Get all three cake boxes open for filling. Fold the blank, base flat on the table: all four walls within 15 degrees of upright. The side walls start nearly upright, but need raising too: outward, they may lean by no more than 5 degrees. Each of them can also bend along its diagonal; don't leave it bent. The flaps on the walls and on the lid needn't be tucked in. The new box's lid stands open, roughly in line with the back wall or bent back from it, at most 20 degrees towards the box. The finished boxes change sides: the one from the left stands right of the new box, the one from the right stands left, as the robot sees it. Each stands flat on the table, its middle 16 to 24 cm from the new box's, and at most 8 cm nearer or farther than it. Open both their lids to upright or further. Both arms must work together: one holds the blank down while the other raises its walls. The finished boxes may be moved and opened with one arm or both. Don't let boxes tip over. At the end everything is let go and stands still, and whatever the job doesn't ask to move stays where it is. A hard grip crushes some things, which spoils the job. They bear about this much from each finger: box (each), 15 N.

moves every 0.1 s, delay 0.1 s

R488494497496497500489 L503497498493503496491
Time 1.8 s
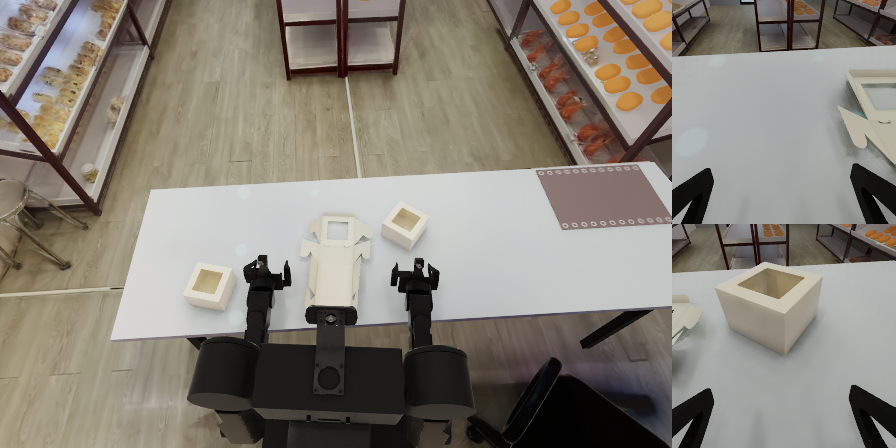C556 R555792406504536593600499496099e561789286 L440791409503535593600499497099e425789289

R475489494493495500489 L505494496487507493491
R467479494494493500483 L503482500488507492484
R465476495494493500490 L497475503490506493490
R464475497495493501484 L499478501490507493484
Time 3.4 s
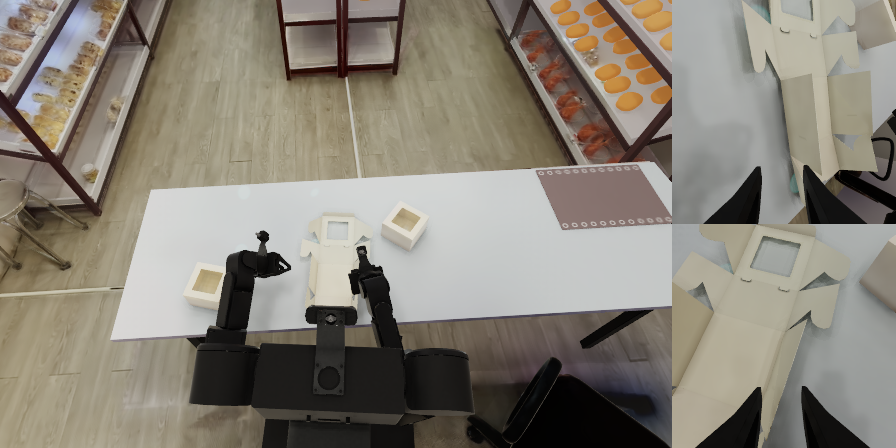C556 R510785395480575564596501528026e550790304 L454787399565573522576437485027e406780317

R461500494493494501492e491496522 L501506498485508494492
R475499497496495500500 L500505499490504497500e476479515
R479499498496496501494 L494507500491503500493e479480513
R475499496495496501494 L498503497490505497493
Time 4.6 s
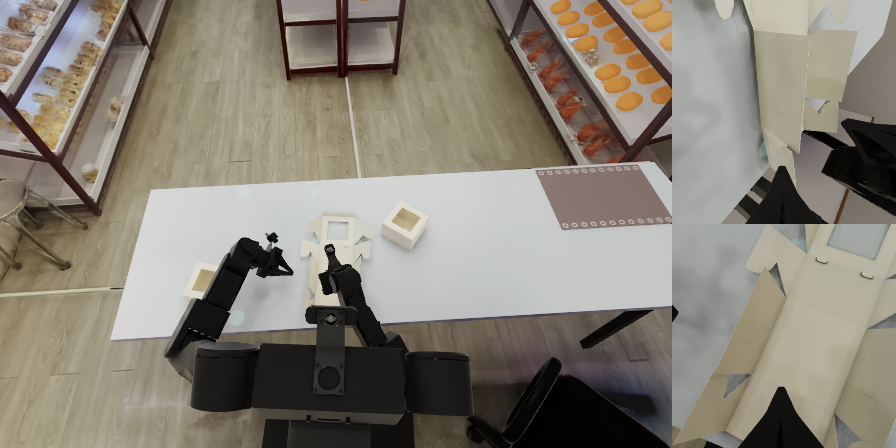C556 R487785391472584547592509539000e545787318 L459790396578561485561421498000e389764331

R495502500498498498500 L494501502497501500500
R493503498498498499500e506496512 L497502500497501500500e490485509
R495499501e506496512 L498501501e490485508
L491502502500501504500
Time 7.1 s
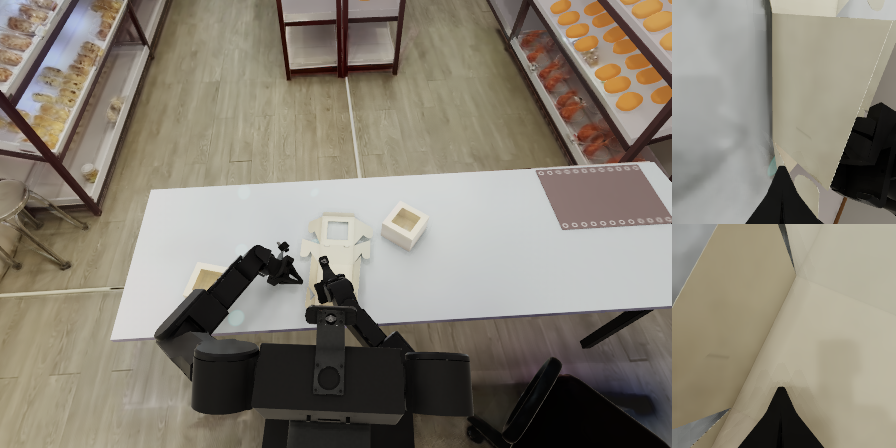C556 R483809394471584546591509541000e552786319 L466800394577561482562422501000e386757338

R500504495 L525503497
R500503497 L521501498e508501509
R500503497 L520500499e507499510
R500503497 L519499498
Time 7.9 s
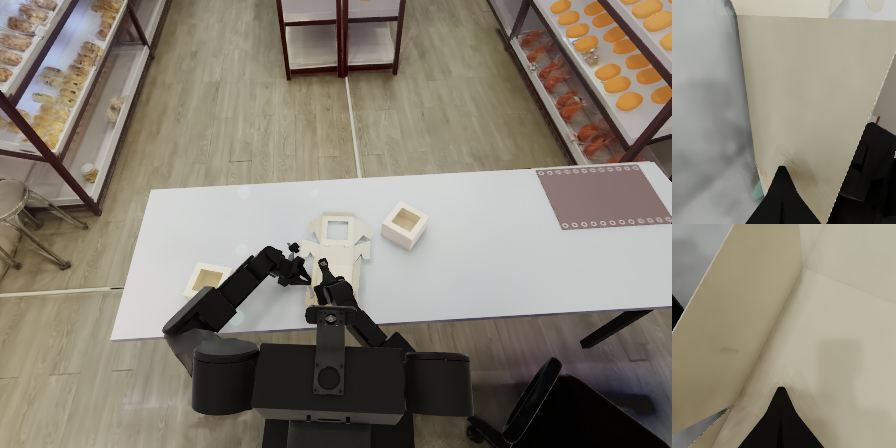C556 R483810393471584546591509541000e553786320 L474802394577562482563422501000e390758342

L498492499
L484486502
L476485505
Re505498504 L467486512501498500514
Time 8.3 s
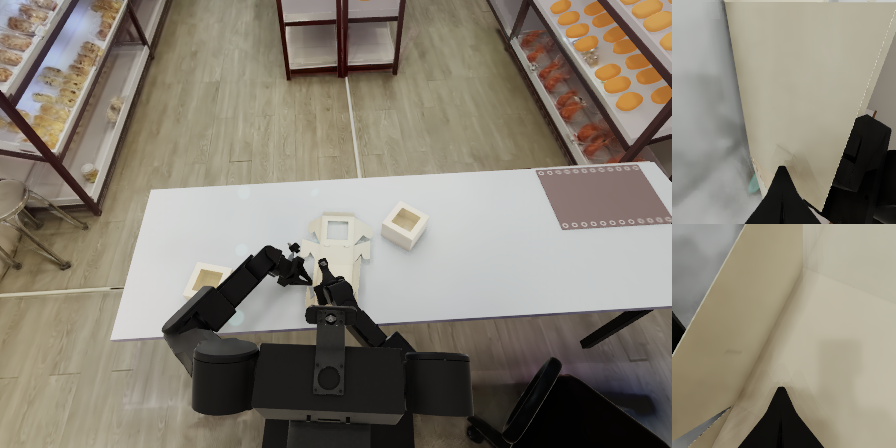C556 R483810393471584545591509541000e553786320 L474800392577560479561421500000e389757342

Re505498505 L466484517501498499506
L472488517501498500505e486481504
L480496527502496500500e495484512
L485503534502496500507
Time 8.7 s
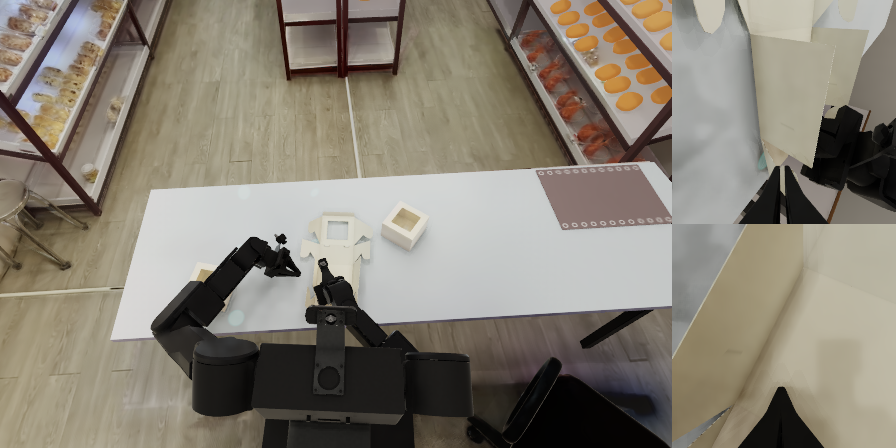C556 R483810392472584545591508542000e554786321 L463794399579559481560420499003e384751343

L492507531500496499507
L498507531500497498513
L502505534501498497509
L500504534501497497505
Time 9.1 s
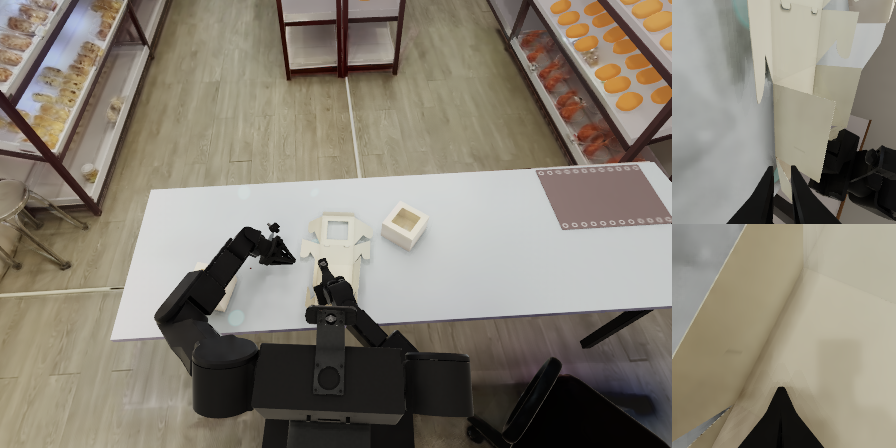C556 R483810392471584545591508542000e554786321 L458795412580558486559419499014e387749349

L498506535500496498509e518492525
L497508535500496498509e522490527
Re505498505 L497507533500497499505
Re505498505 L504510527500497498505
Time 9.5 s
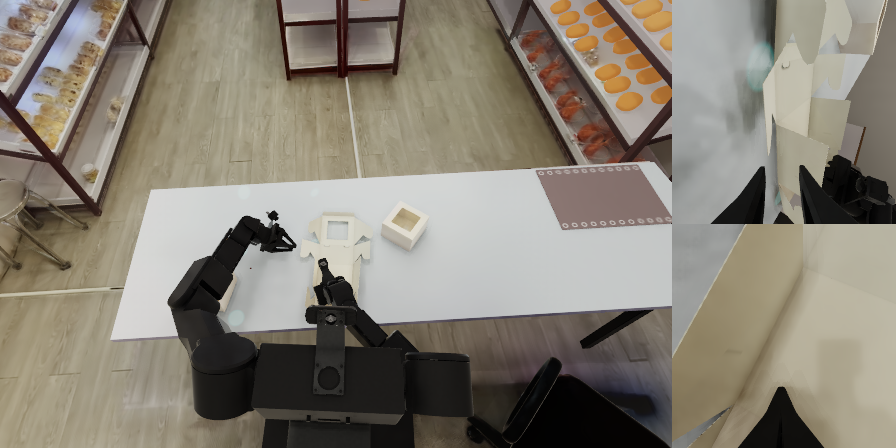C556 R483810392471584545591509541000e554786321 L457796424582556491556417499024e394746357

L509515523499497498505
L515518513
L519517505
L516515498
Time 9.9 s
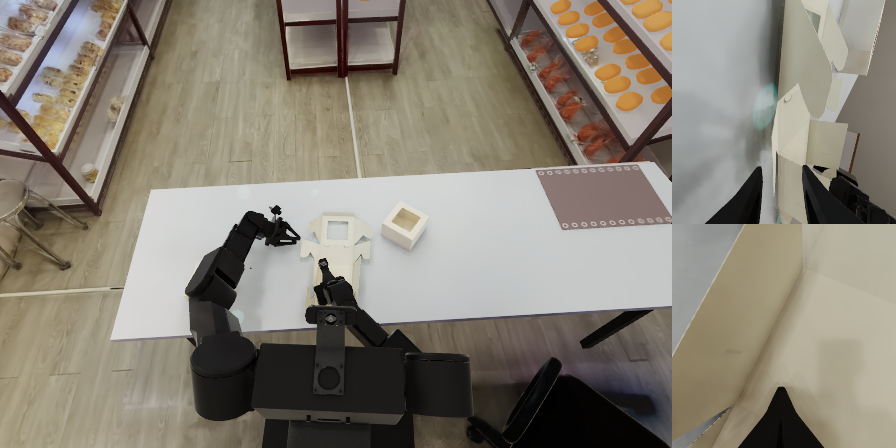C556 R483810392471584546591509541000e555785322 L460799433584553494553415501028e404745364

L515514496
L516513496e510500505
L517513495e510500506
L516512496
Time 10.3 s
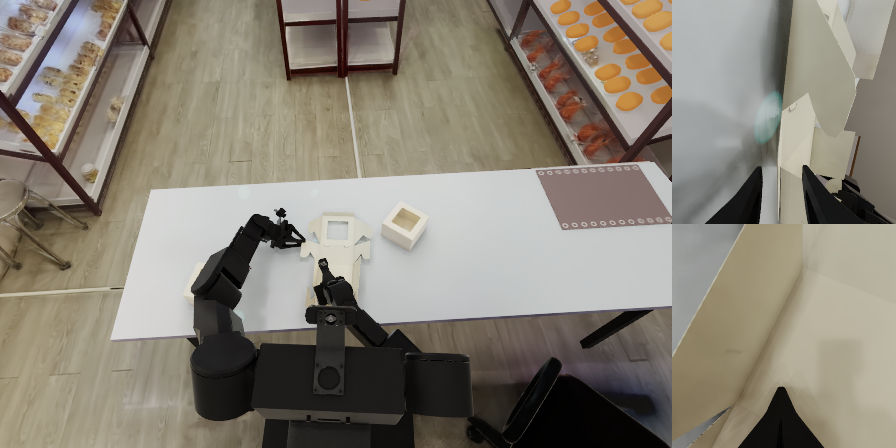C556 R483810392471584545591509541000e555785322 L464804433584553494554416501028e407746365

L516507499
L513504500500501500487
L509502499500501500487
L505502499500501500493
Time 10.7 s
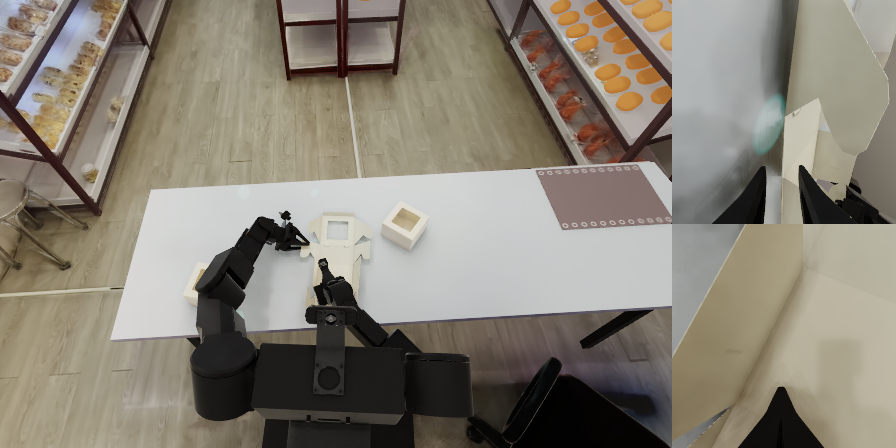C556 R483810392471584545591509541000e555785322 L468806432584553494554416502019e410747366

L505501499
L505502499
L506501499
L505501499500501501491
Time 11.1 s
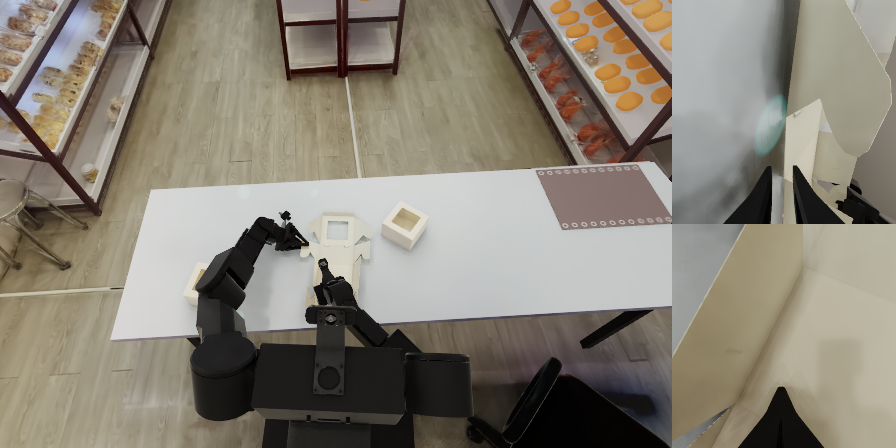C556 R483810392471584545591509541000e555785322 L468806432584554494554416501014e410747366

L503500499500501500491
L502499500
hold
hold
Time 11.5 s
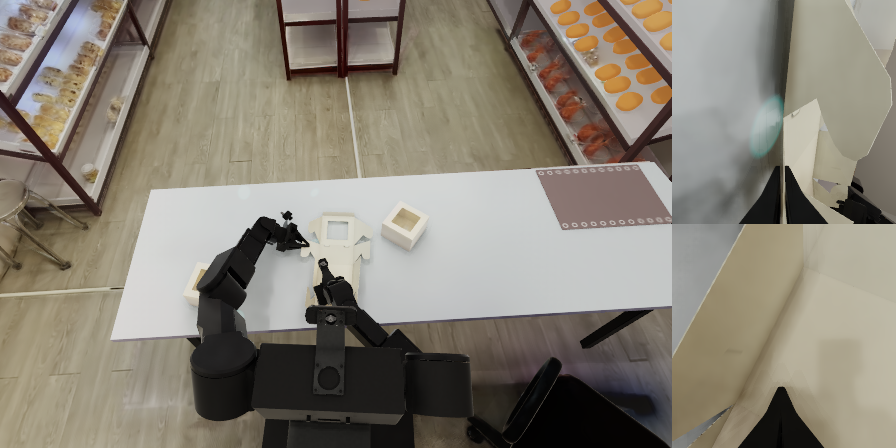C556 R483810392471584545591509541000e555785322 L469806432584554493554416500003e410747367

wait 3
L501497498508500501500
L501493496517499501500
L501487488521503500500
L493490483520502501500
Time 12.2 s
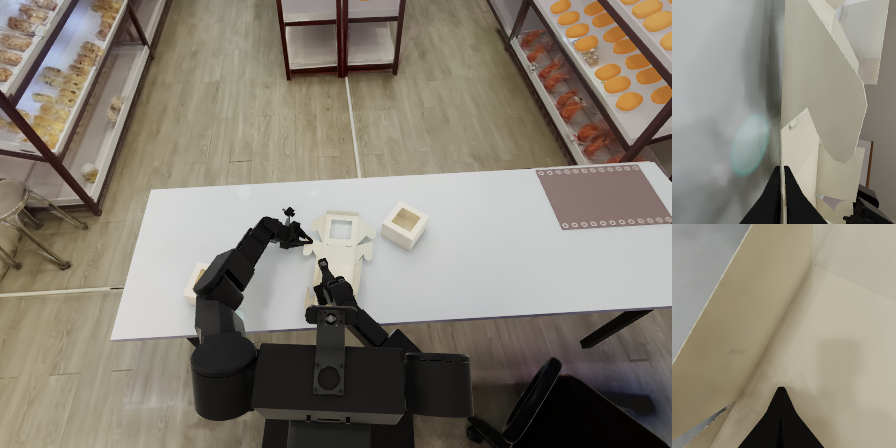C556 R483810392471584545591509541000e555785323 L472804435584554502554416492002e409747365

L494491484519502501500
Re504498503 L495490483520502501500
Re504498504 L495491483520501501500
L495491482520501501500
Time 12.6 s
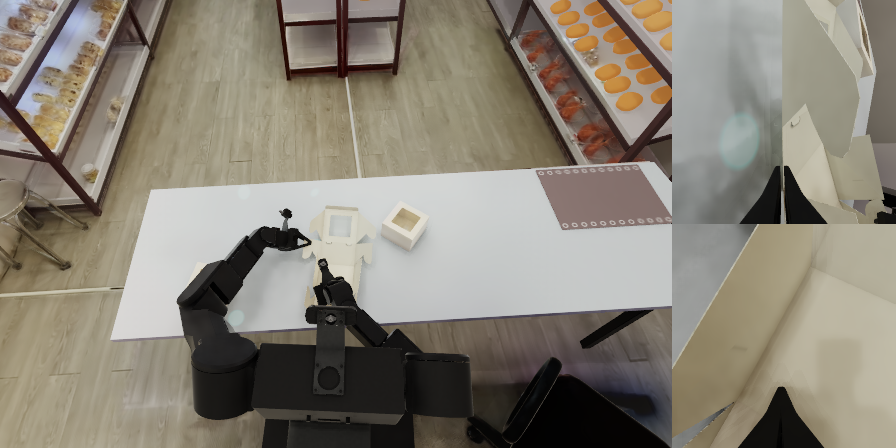C556 R483810392472585545591508541000e556785323 L471800431583552520555424465002e398750357

L495494481519501501500
L496495480519501501500
L495497479518501501500
L496498478518501501500
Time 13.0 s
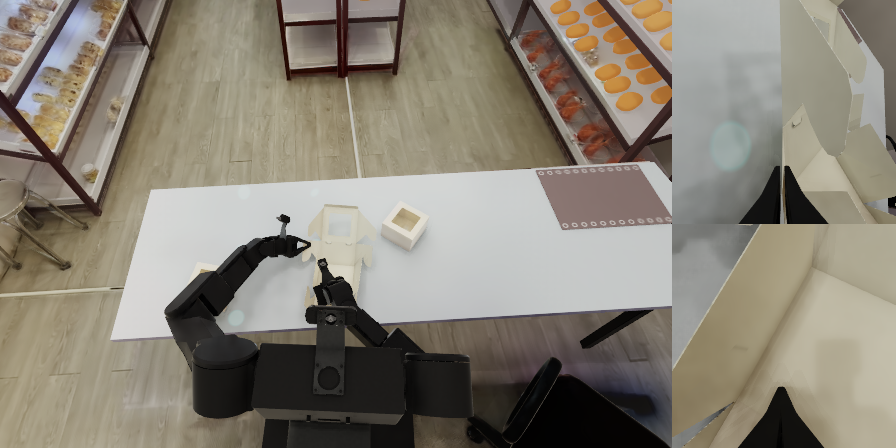C556 R483810392472585545591508542000e556784324 L470797428583544535556439444003e391751350

L496500478518501501500e487511473
L496500478518500501500e489512473
L495502479518499500500
L495501479518500501500
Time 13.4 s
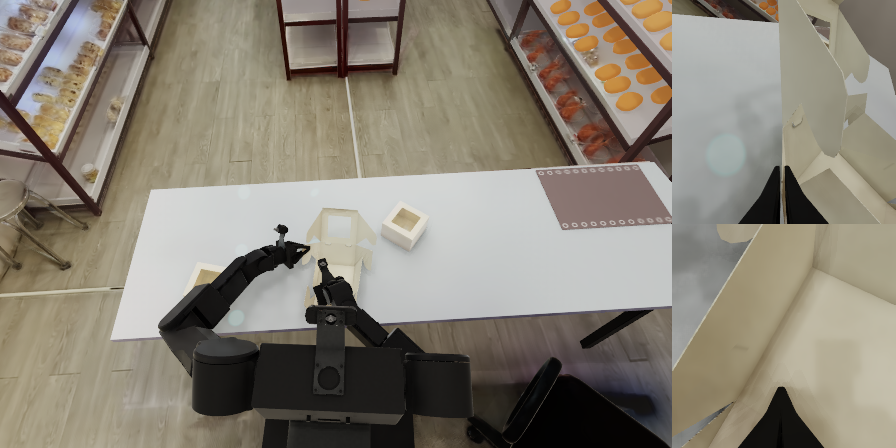C556 R483810392472584545591508542000e556784324 L470795423583530547556458429003e388755342

L495503479518500502500
L495504479518500501500
L495506480516499501500
L495507482513499501500
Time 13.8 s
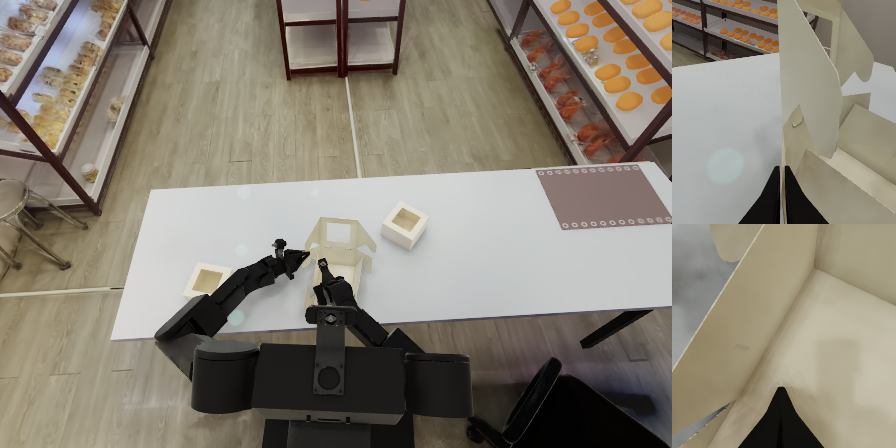C556 R483810392472584545591508542000e556784324 L470794418582516554557477421003e386758337

L495507484510500501500
L494507486509500502500
L495507487510499502500
L495508487510499501500
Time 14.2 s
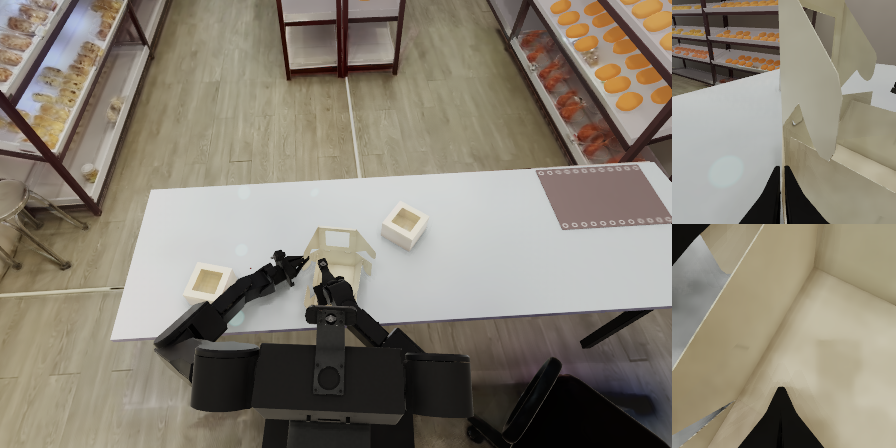C556 R483810392471584545591508542000e556784324 L470794414582505557557492418003e386760333

L495507490507499501500
L494505494
L495504496
L495504497
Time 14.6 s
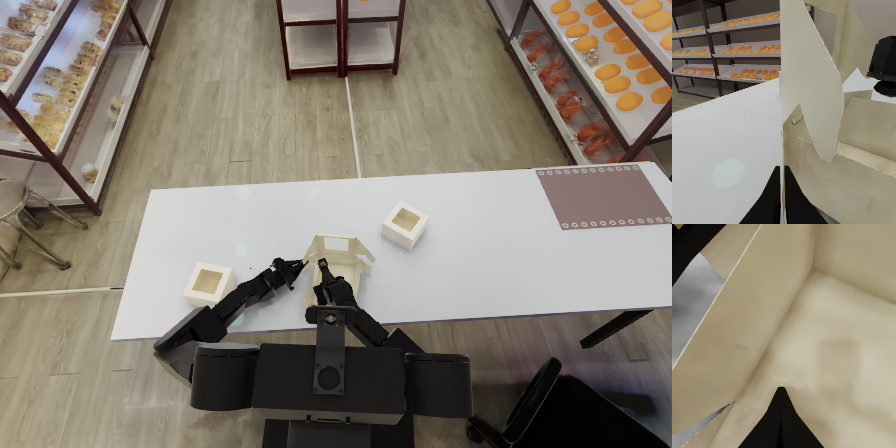C556 R483810392471584545591508542000e556784324 L469795412581499558558502419003e385761331

L495504497
L496504496
L498503497
L499503497
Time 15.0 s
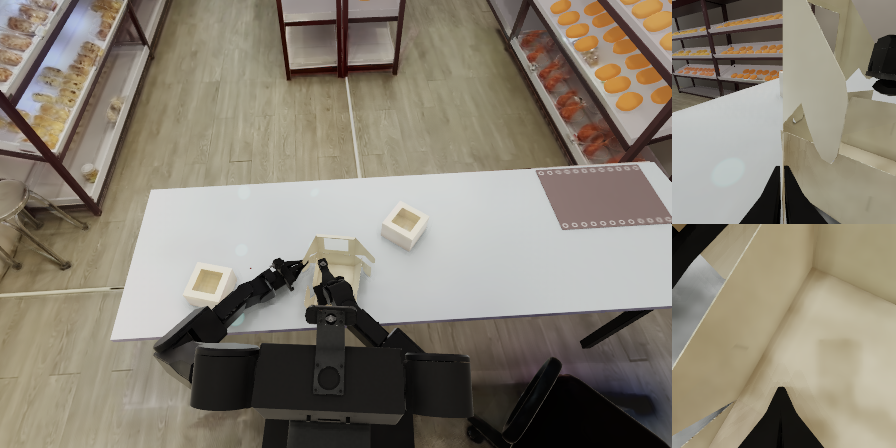C556 R483810392471584545590508542000e556784324 L469795411581498558558501419002e385761331

L499502498
L499502498
L498501499
L499501499
L498501499
L498501499
L498501499
L498501500
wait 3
R501501500 L499500500500500500518
R501502500 L499500500500500500518
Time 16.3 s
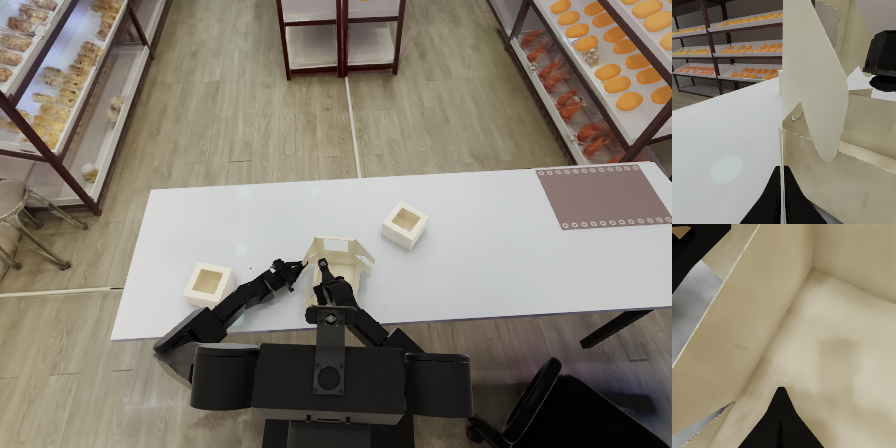C556 R483810392471584545590508542000e556784324 L469796411581499558558502419002e385761330

R501502500 L502502500498503503529
R501502500 L505503500496506506519
R501502500 L503504501495507507528
R501502500 L501501504496507507519
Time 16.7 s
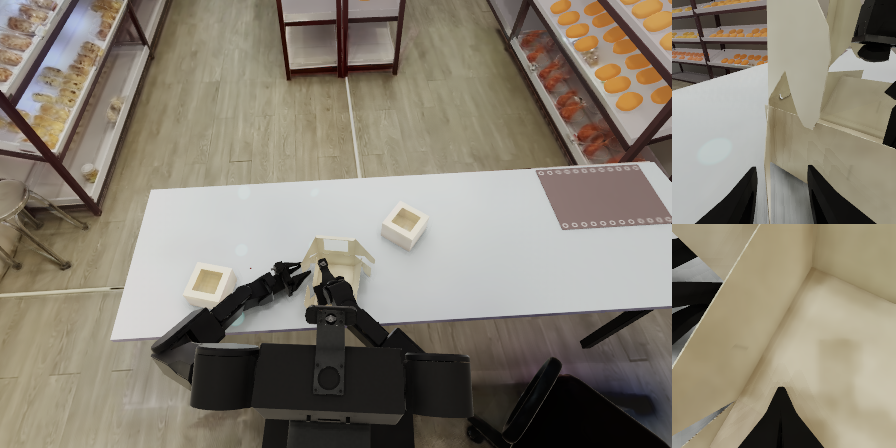C556 R483810392471584545590509542000e556784324 L469801408584509553554500416040e384760330

R501502500 L501500506496507507528
R501502500 L502502504496507508519
R501502500 L504498506498503504511
R501502500 L506494507
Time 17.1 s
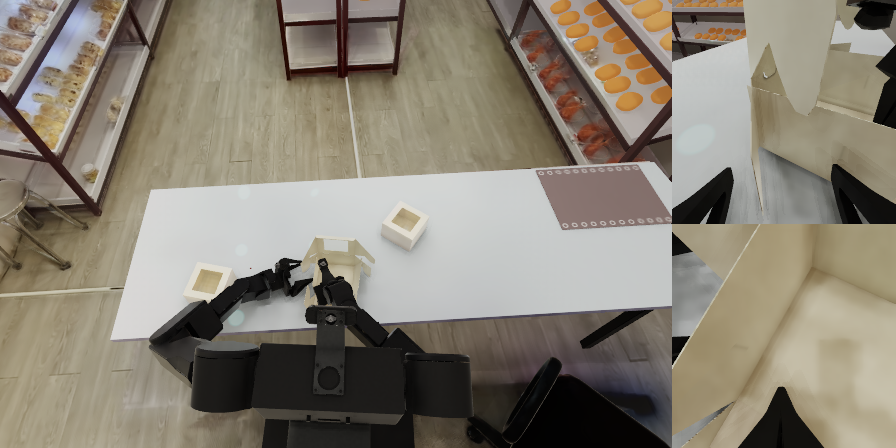C556 R483810392471584545590509542000e556784324 L470804407587522544545500411071e383757334

R501502500 L508494505
R501502499 L511494504
R501502500 L514493503
R501502500 L516493503
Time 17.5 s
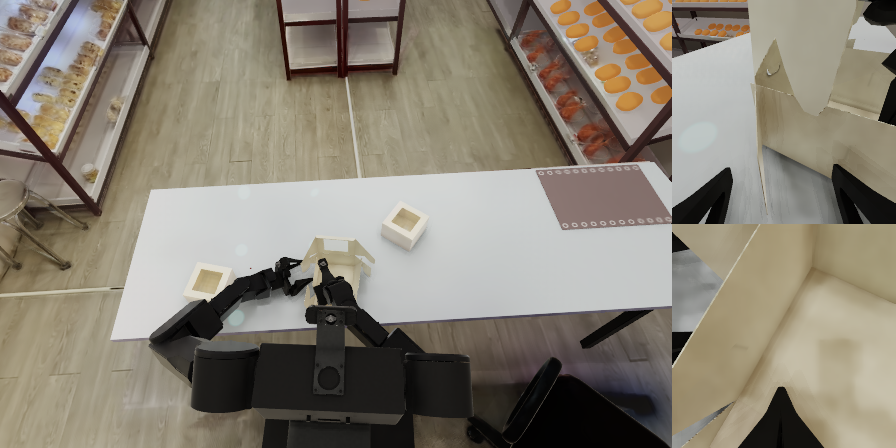C556 R483810392471584545590509542000e556784324 L469804407586524545546500411072e383757335

R501502500 L514493502
R501502500 L514492502501502498500
R501502500 L514492502501502497500
R501502500 L514491502502502497500
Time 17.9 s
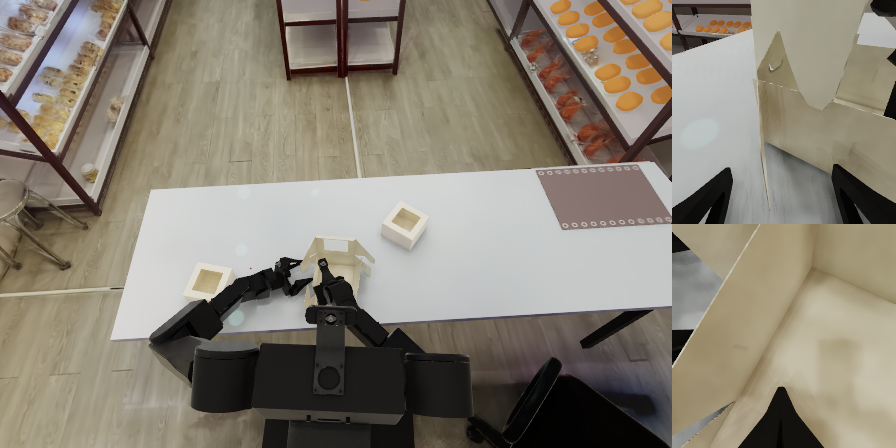C556 R483810392471584545590509542000e556784324 L469805408586525545547500412072e384757335

R501502500 L513492503502501497500
R501502500 L513491503501501497500
R501502500 L511492502
R501502500 L506493503
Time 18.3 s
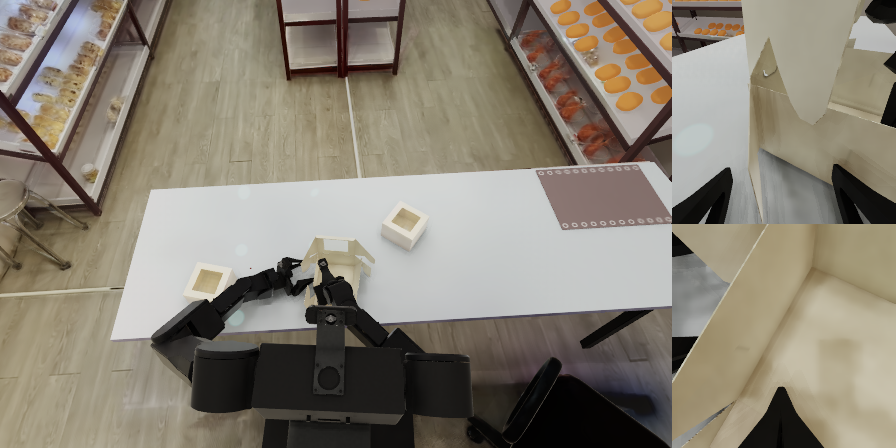C556 R483810392471584545590509542000e556784324 L471804407586523545546500411072e384757335

R501502500 L504495502
R501502500 L503498501
R501502500 L502499500
R501502500
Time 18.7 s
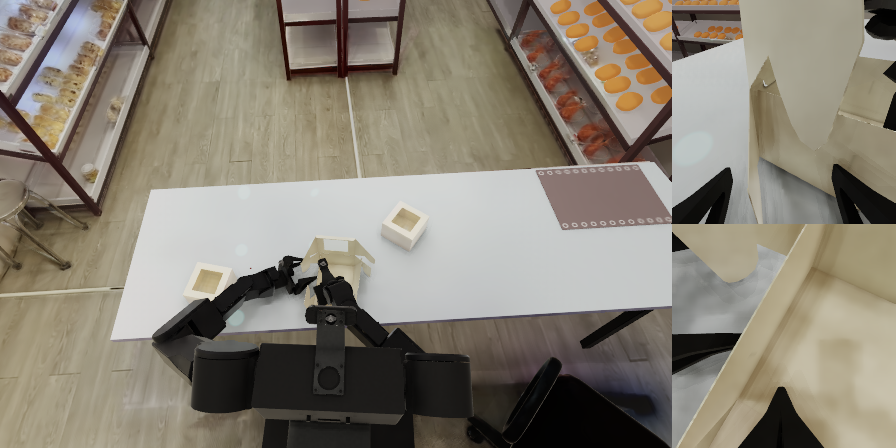C556 R483810392471584545590509542000e556784324 L472803408587522544546500411072e385757336

R501502500
R501502500
R501502500
R501502500 L494497501501499499490
R501502500 L489496502502498498490
R501502499 L488498502501498499494
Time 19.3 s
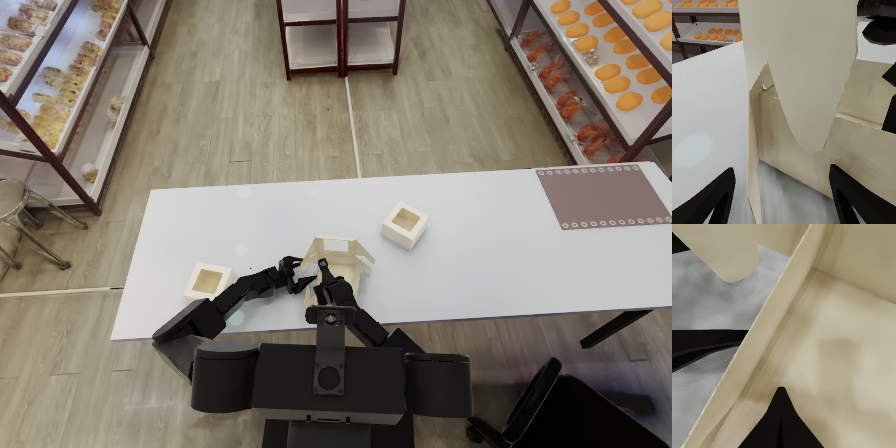C556 R483810392471584545590509542000e556784324 L473802408587520544545500411064e385758336

R501502500 L488497502503495496484
R501502500 L487494503506491492484
R501502500 L487494503507490491476
R501502500 L489498498506490491486
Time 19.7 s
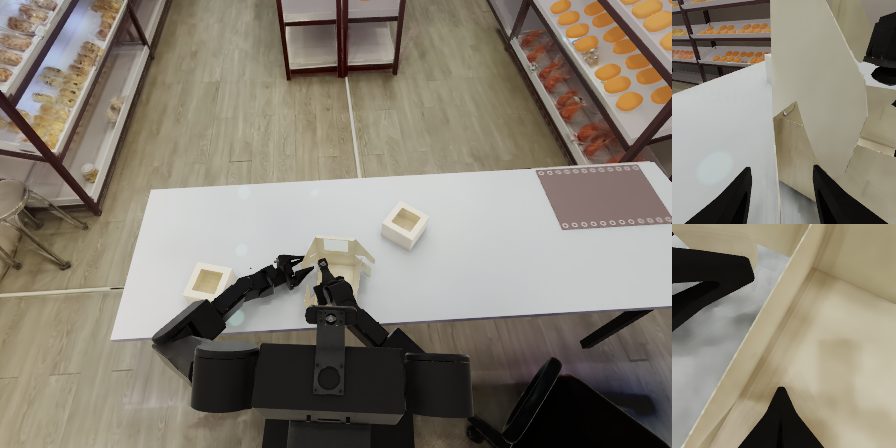C556 R483810392471584545590509542000e556784324 L471797411585508552552502415040e385758334

R501502500 L492502498503494495478
R501502500 L499503496500499498487
R501502500 L499503498500500500493
R501502500 L497504499
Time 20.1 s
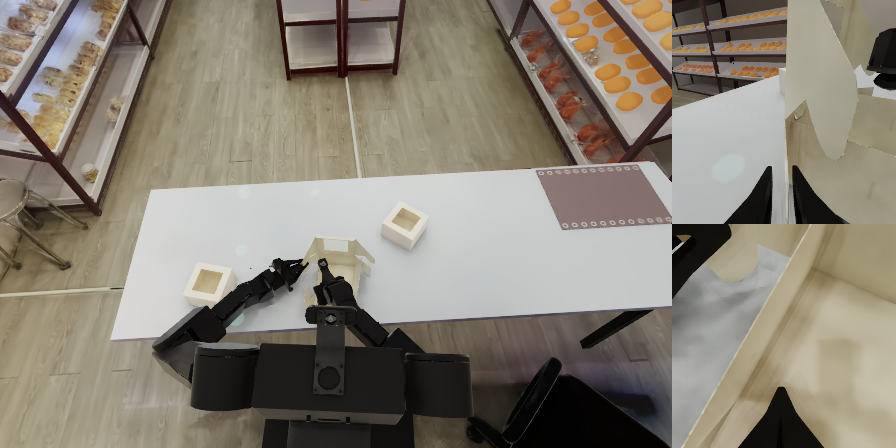C556 R483810392471584545590509542000e556784324 L469796411581500558558501419014e385760331

R501502500 L496504499
R501502500 L496504499
R501502500 L497505498499499501491
R501502500 L498505498499499501491
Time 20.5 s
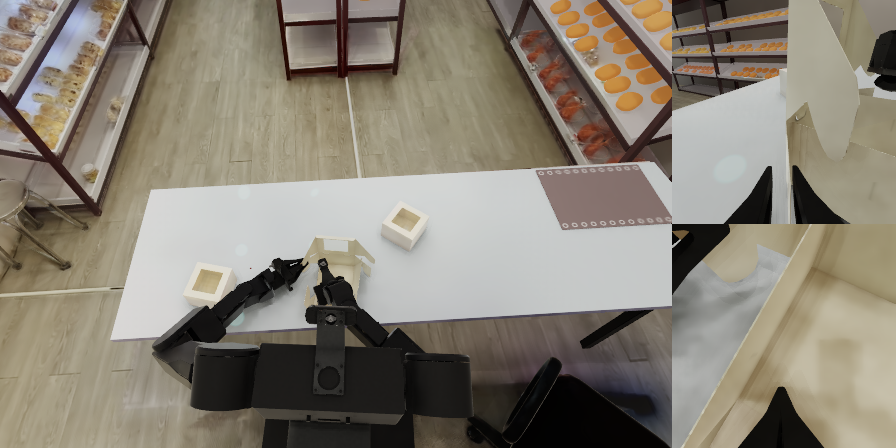C556 R483810392471584545590509542000e556784324 L468796412581500558558502419014e385760331

R501502500 L498503498
R501502500 L498502500
R501502500 L498502500
R501502499 L498502500
R501502500 L499502500
R501502500
R501502500
R501502500
R501502499
R501502500
R501502500
R501502499
R501502500
R501502500
R501502499
R501502500
R501502500
R501502499
R501502500
R502487498
R503472497
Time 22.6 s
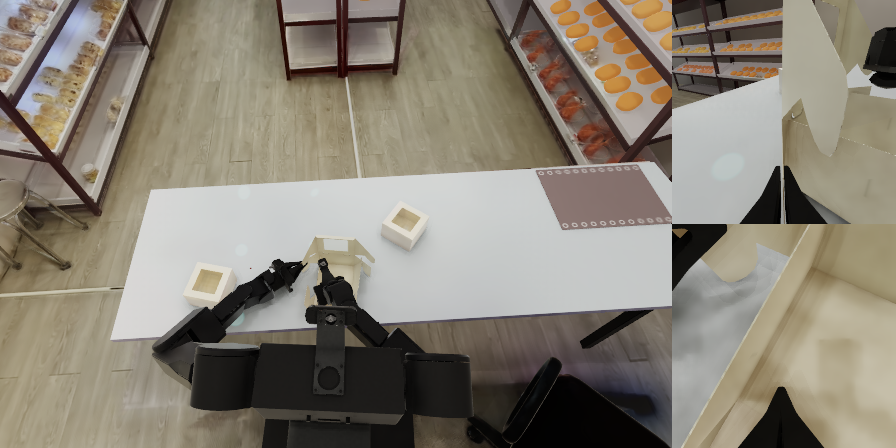C556 R483810392471585545591509542000e556784324 L469796411581500558558502419002e385761330

R502458499
R504448504506498502500
R505441507507497503500
R509443509507497502500
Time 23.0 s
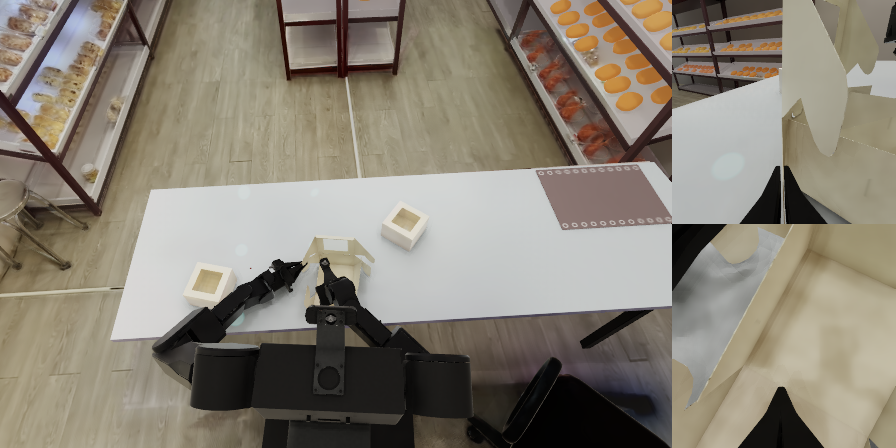C556 R486803388474589538590509542000e559783325 L468796411581500558558502419002e385761330

R516451508506495500500e521484524
R524456508505494499500e531480525
R531460508505493498500
R530468506505493499500
